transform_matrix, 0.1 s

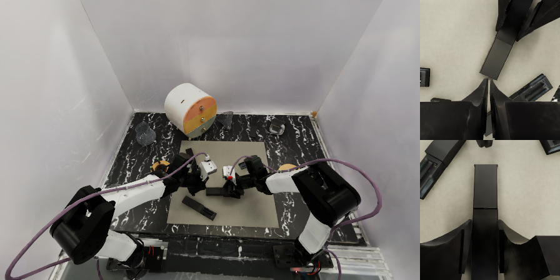R 255 -38 25, 1 88 -47, 100 0 0, 34. L 255 52 71, 26 -67 -69, -90 -42 7, 0. Camera -81 8 817, 62 2 -78, -1 -100 -3
right matrix: -0.001 1.000 0.006 0.255 0.469 -0.004 0.883 -0.038 0.883 0.004 -0.469 0.025; gripper: 0.034
left matrix: 0.339 -0.905 0.258 0.255 -0.607 -0.420 -0.675 0.052 0.719 0.072 -0.692 0.071; gripper: 0.000

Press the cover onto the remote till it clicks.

right matrix: -0.002 1.000 0.005 0.256 0.469 -0.003 0.883 -0.038 0.883 0.004 -0.469 0.025; gripper: 0.018
left matrix: 0.569 -0.764 0.303 0.261 -0.545 -0.627 -0.557 0.052 0.615 0.152 -0.774 0.074
